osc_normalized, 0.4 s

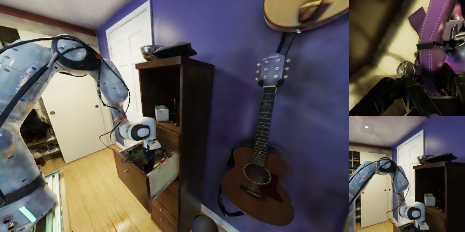R 451 -127 -46, -19 -22 -96, 77 57 -29, 43. Camera 163 -601 489, 69 66 -30, 69 -73 0

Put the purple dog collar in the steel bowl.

[-0.003, 0.000, -0.001, 0.000, 0.000, 0.000, 0.00]
